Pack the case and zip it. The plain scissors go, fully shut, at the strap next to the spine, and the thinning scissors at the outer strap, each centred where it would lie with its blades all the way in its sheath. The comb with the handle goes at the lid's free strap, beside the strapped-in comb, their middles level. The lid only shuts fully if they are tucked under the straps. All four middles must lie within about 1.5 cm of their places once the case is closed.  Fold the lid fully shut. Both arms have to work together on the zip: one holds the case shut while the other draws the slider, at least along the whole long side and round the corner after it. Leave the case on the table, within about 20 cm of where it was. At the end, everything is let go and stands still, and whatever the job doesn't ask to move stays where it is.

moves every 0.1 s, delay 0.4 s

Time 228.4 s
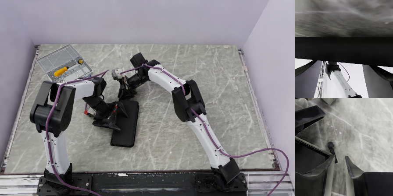C559 R474735395418547466466507594016 L485731360554581479537499593070

R537460495500504501500 L495485504509498508500
R538461493501504501506 L500478506510498504500
R540462493501504501505 L502475507511499502500
R549462490499505501500 L503469509513499501500
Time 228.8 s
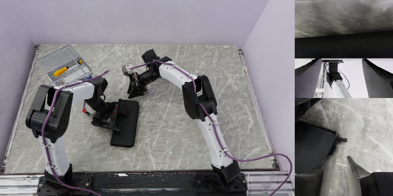C559 R486728396417548472474510596024 L483730360546588486537495593070

R540463494500504501500 L503475508510499501500
R528468495501502502500 L488478502507499502500
R515476492 L474481497503499502500
R509482489 L464482494502499503500
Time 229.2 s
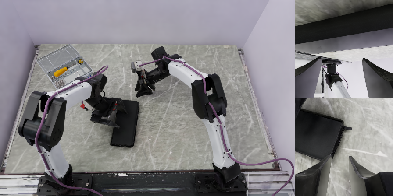C559 R496722396416549476479511597029 L483722362545589497537484592070

R508483488 L467484495502499503500
R507483489 L472488491
R506483490 L477492489500502503500
R505484494 L477493490499502503500
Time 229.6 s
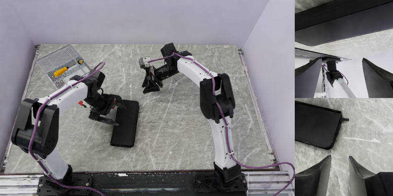C559 R502718398415549480481508598029 L481716362546589502536480591070

R503489497 L478493492
R503497500 L481494493
R502503501 L485494494
R501505501 L487494496
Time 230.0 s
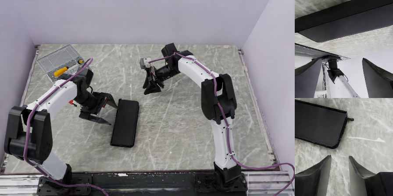C559 R503715395415549478480509598029 L473711361545589503535479591070

R500505501 L488493497
R499505500 L488493498
R499504501 L488493499
R500504500 L490494500
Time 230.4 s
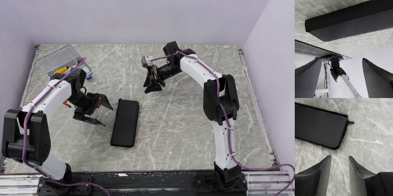C559 R503712395414547479480508598029 L469710359545590501535481592070

R500504500 L493495501
R500504500 L495495502
R500504500 L496496503503500501500
R500504500 L496496503503500501500
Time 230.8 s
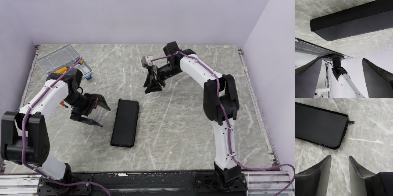C559 R503712395414547478480509598029 L466709357544590501536481592070

R500504500 L496496503503500501500
R500504500 L497497503
R500504500 L498498503
R500503500 L498499502
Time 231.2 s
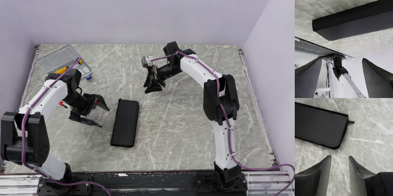C559 R503712395414547478480509598029 L466709357544590501536481591070

R500503500 L498500501
R500503500
R500502500
hold
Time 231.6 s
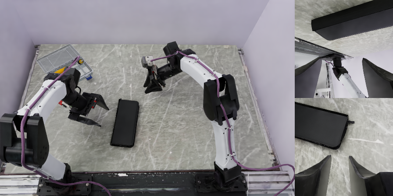C559 R503712395414547478480509598029 L465708358545590503536479591070

hold
hold
hold
hold
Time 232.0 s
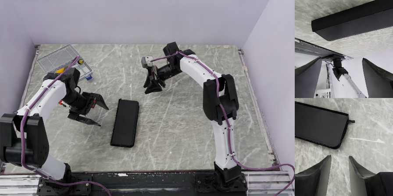C559 R504713395415547478480509598029 L465708358544590503536479591070

hold
hold
hold
hold
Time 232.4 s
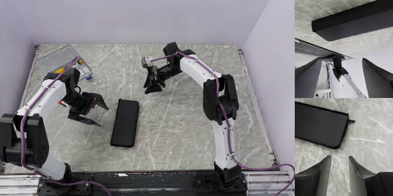C559 R504713395415547478480509598029 L465708358544590503537480591070

hold
hold
hold
hold
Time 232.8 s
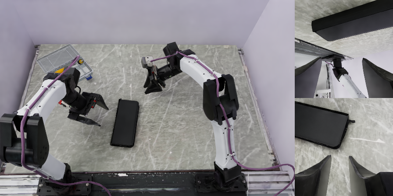C559 R504713395415547478480509598029 L465708358544590503537480591070

done
